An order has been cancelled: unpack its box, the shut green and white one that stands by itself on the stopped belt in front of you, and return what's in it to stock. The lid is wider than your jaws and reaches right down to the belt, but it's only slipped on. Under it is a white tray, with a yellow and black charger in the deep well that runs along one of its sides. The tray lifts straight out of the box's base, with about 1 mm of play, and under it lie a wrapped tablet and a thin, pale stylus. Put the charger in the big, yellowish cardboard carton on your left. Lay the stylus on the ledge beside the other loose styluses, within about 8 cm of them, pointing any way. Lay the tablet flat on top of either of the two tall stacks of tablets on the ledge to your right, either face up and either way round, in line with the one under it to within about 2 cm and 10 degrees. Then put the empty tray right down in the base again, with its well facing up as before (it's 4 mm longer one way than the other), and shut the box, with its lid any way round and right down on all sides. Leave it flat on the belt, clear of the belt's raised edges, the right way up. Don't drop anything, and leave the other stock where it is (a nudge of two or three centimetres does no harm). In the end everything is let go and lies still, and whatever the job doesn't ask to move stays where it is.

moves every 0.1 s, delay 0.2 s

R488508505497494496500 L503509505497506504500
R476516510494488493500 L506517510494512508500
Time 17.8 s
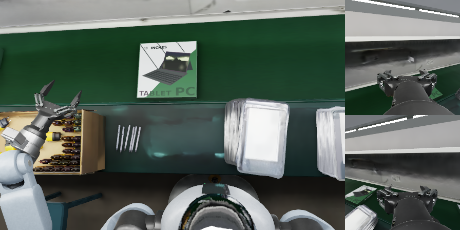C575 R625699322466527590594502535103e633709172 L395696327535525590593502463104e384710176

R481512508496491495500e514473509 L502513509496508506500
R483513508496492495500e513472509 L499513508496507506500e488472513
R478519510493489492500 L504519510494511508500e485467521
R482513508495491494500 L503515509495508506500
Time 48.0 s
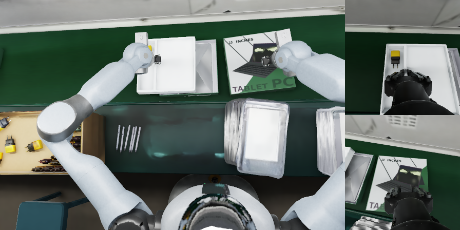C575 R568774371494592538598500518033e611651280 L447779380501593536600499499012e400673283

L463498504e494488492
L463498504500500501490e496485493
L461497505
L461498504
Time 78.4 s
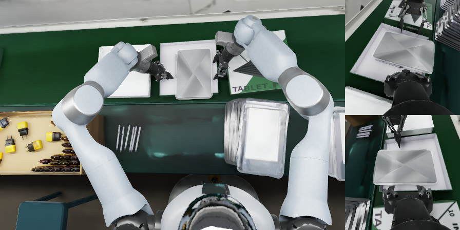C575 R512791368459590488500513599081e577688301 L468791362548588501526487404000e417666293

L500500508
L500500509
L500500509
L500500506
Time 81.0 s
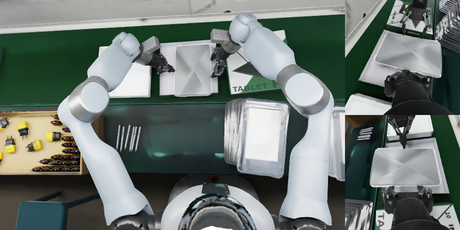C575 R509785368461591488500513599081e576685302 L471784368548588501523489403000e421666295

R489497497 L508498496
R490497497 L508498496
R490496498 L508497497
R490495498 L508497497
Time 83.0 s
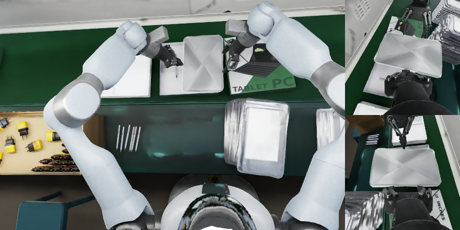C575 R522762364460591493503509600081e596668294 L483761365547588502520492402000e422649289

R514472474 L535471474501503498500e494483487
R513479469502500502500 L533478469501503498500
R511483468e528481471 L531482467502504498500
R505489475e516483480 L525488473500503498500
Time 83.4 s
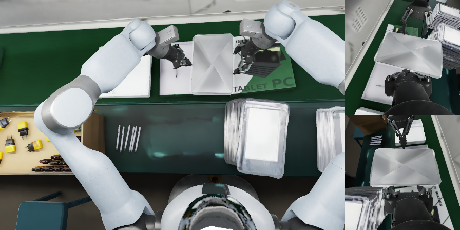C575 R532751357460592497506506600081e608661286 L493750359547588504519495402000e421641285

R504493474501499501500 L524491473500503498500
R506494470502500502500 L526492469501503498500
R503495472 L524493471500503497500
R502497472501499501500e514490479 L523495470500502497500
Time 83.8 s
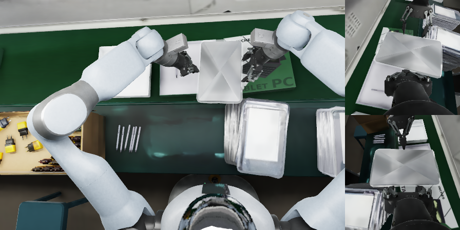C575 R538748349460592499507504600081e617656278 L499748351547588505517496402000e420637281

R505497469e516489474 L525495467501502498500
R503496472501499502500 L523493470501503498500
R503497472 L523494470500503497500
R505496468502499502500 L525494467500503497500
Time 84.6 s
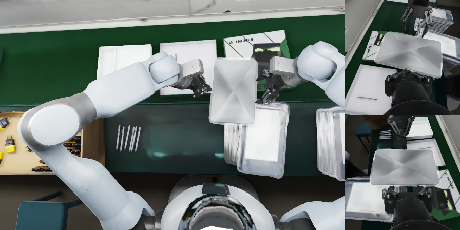C575 R549748328460592502510502600081e632654258 L511748332547588506514499401000e419632276

R502497472 L522495470500503498500
R506496469501499502500e513503467 L526494466501503498500
R503497472e509500472 L523494470501503498500
R502496473502499502500 L522494470501503497500
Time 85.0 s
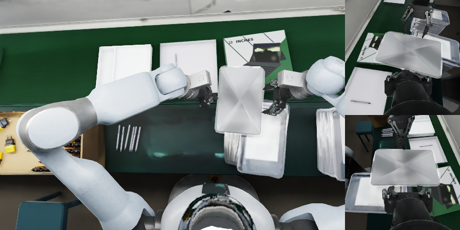C575 R556749318460592505511500599081e639656245 L517748321547588507513501401000e419630275

R505496469502499502500 L525494467501503497500e512489496
R502497472 L522495470500504498500e514488496
R502496473501499502500 L522495470501504498500
R505496469502500502500e511535457 L526493467501503496500
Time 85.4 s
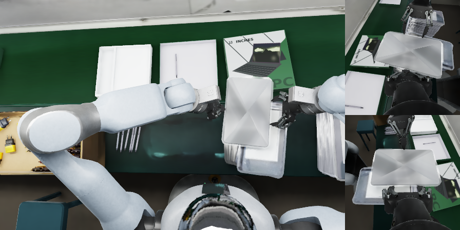C575 R561749308461592506512498599081e644659233 L522749313547588508513502401000e422628274

R501497473e508532465 L522494470501503497500
R501496474502499502500 L522494471501503497500
R505496471502499502500 L525493468501503497500
R500497474502500503500 L521494472500503497500
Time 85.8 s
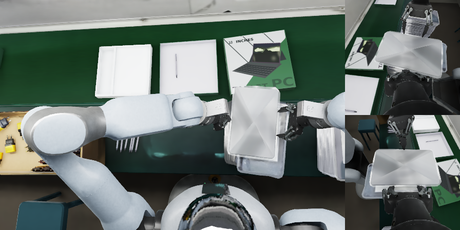C575 R566749298461592507513498599081e648671220 L527749303546588508511504401000e426625274

R499497480502500503500 L519495477501503497500
R500498481 L520495478501502497500
R498500483e494514481 L518495480500503497500
R497503489e497500484 L517497486500503496500
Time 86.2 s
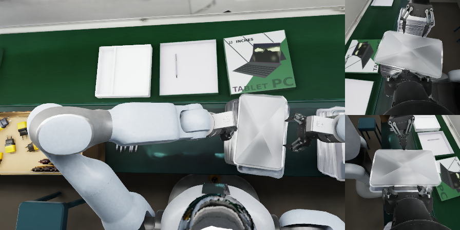C575 R571749289461591510514495599081e647698206 L533750294546588509509505401000e430624275

R497507491 L516500489500502496500e501509510
R496507491 L515501488499502496500e500512511
R494506494 L514499491499502496500
R493505496e501488493 L513499494500502496500
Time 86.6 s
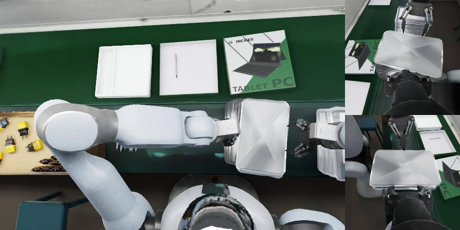C575 R573751286460591510514495599081e646701201 L535752291546588510509506401000e432625277

R493506497e502484494 L513499495500502496500
R493506496 L513500493499502496500e498511509
R493504497 L512499494499501496500e496511509
R493501497 L512495494499501496500
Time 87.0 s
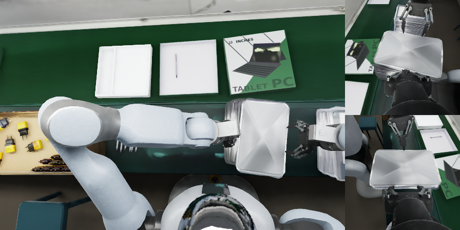C575 R573755285460591510515495599081e646699199 L535755290546588509508506401000e433627280

R493499497e500495497 L512493494499502496500
R493498497e500495497 L512492494500502496500
R493498498 L512492494499502496500
R493498498 L512492494499502496500
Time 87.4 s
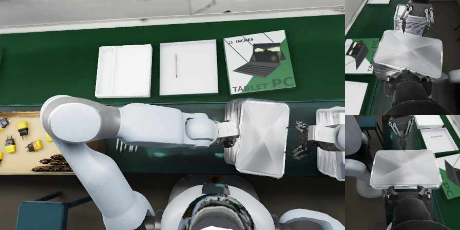C575 R573756285460591510515495599081e646698198 L535756290546588509508506401000e432630281

R493498498 L512492494499502496500
R493497498 L512492495499501497500
R493497498 L512492495499501497500
R493497498 L512492495500502496500
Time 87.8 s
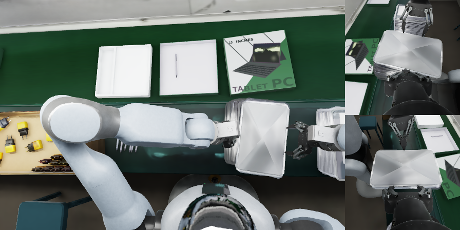C575 R573756284460591510514495599081e646697198 L535756290546588509508506401000e431630281

R493497498 L512492495500502496500
R493498498 L512492495500502496500
R493498498 L512492495499502496500
R493497498 L512492495499501496500
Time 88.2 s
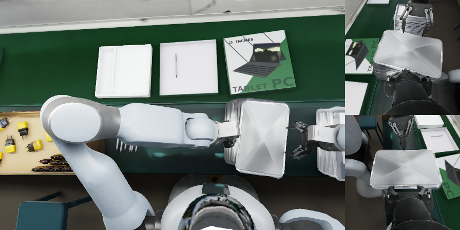C575 R573756284460591510515495599081e646697198 L535756290546588509508506401000e432630281

R496498497 L509493495499501496500
R499499497 L506493496500501496500
R502499497 L503494497500502497500
R504500497 L499496499
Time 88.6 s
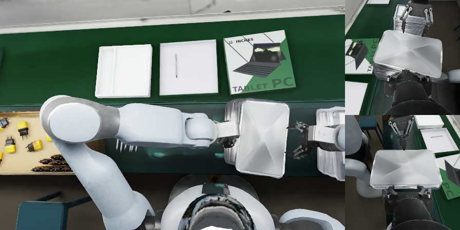C575 R573756284460591510514495599081e646697198 L535756289547588509508506400000e431630281

R506500498e499493491 L496498502
R508501499e499490491 L493500502
R510482498 L491481500
R511462497 L490461499
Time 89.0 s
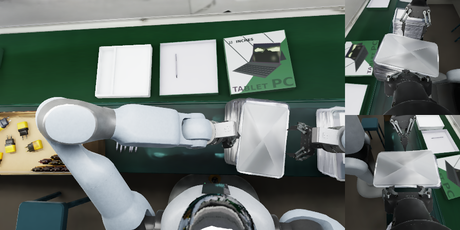C575 R575756283459590510513495599081e645697196 L535755289549587508506506400000e428629279

R513459512503502500460 L487458512501495499518
R516466525503502500460e506481515 L481468521500490499518
R515483532502502499460e508474522 L480487525499487500515e489487478
R514498536502502499460 L483499526499487500505e500489487
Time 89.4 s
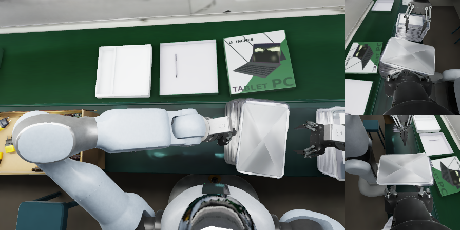C575 R579743285459590511513495599061e646696197 L530742291549587510511505401008e420625270

R512503535501502500460 L483506528500488501500
R510502524500502500473 L488503520500492500500
R510503524501502500491 L489503519500491500500
R510503531 L486505523499488500500e504495497
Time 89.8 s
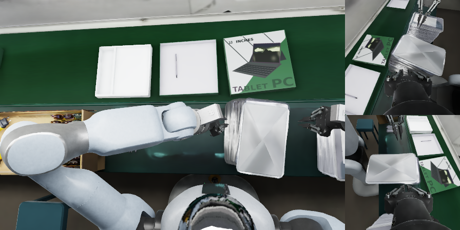C575 R583741298460590514515492599005e648687206 L523741300547587517527504404018e418622265

R512503536501502499500 L483506527499487500500e505495497
R510502525 L488503520500492501500
R510503524501501500500 L488504519500492501500
R511504530502501500500 L485507523500489500500
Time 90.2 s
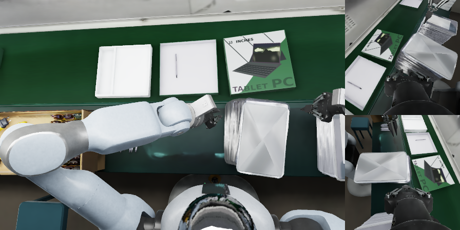C575 R586742310461590516516490598000e649682215 L517743309544587522541503409018e418621264

R513504536 L483509526499487500500
R509503524 L488507517499491500500e503500502
R510505524501502500500 L488507517500492500500
R510508530502503500500 L484510520500489501500
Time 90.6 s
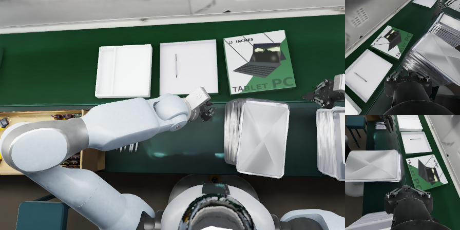C575 R589743321461590518516488598000e648677223 L512746317540587528554502416018e418622265

R512510535 L482512523499487501500
R509507523 L488509515499492500500
R509510523501502500500 L487510515499492500500
R509515528 L484513519499489500500
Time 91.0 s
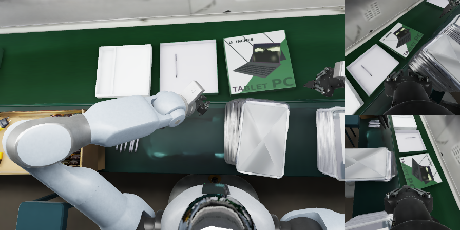C575 R591745333461590520518486597000e647674231 L506749324536588533565502424018e419623267

R510519532501502499500 L481515522499487500500
R509513522 L487510514500491500500
R507514519501502500500 L487511514500492501500
R507520525502502500500 L484515517499489500500
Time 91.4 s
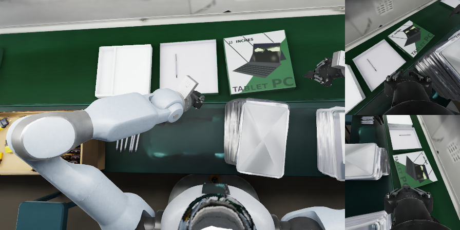C575 R593750343462590522519484597000e645672239 L501754330531588536574501433018e419625270

R508525528 L481518520499487500500
R507517518 L486512513499492501500
R508517519501502500500 L487511513499492501500
R507522524502502500500 L484514518500489500500e496514510
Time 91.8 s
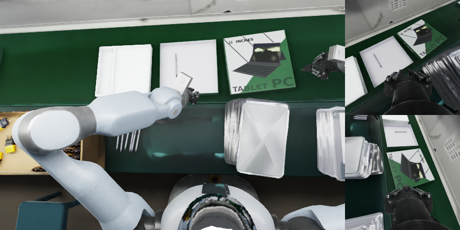C575 R595758352462589525520482596000e642673248 L494759336525588540584500445018e419629274

R507527526502502499500 L480518520500487500500e494518512
R506518518 L487512513499491500500
R507518518 L489511514499492500500
R507522524501502500500 L485513518499490500500
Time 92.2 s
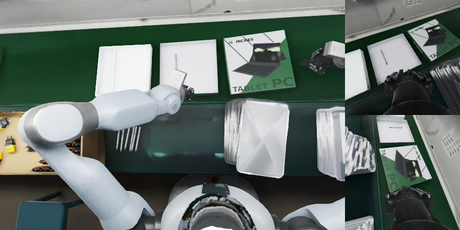C575 R597766361463589527522480595000e639674255 L488765342519589542591501458018e419633278

R508527527502502499500 L481517520499488500500
R507518518 L486511514500491500500e491518508
R507517518501502500500 L487512514500491501500e489521508
R507520524 L486514516499490500500
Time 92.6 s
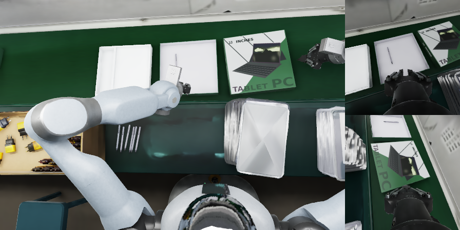C575 R598774370464589529523478595000e634678263 L482770348513589544596500471018e419638281

R507524524501502500500 L484515518499489500500
R508518519 L486511515500491500500
R507509510 L489509513500493500500e489521505
R504502504 L490509511500493500500e486523504
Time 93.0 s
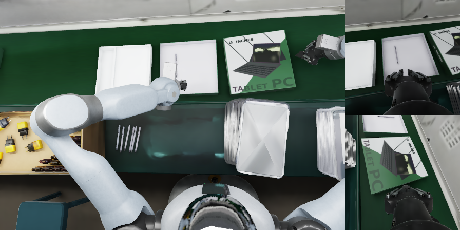C575 R599782378464588531524477594000e629682270 L476775354507589544599500484018e416645284

R502499501 L490509510500493500500
L493507508499495500500
L494505507500496500500e492515502
L495504507500497500500e489518501
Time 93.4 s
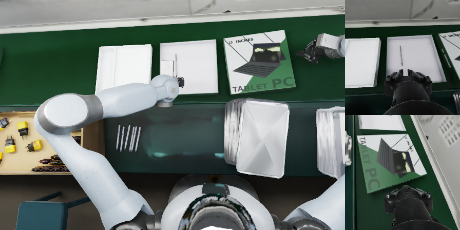C575 R600783380464588531525476594000e628683272 L473779357503590544600500493018e413652286

L495505504499497499500
L495503506500497500500
L494504506500496500500
L496503504e492515500
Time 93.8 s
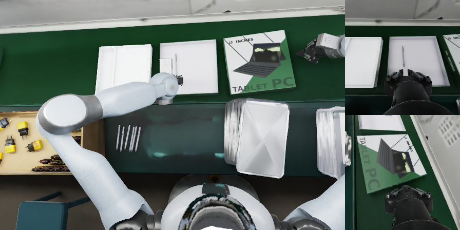C575 R600783380464588532525476594000e628683272 L471780359501590544600500497018e411656286

L498501502e491514499
hold
hold
hold
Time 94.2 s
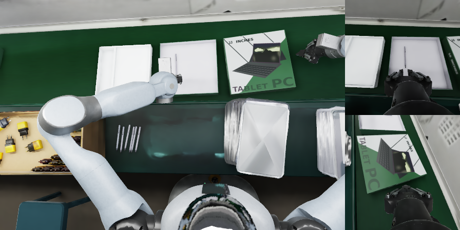C575 R600783380464588532525476594000e628683272 L470782360500590544600500501018e409660287

hold
L500507514500499499500
L501513527
L501515532500498498500
L501514533501498498500e504526509
